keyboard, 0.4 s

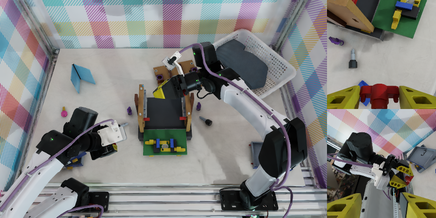R -28 633 420, -94 13 -31, -9 78 61, 39. L -189 794 333, 41 83 37, 35 24 -91, 39. Camera 967, -1 87 50, 100 1 0

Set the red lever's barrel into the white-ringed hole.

R> a8 f2 s4 k1 x1 L> d44 r75 w23 i16 e7 l19 x39
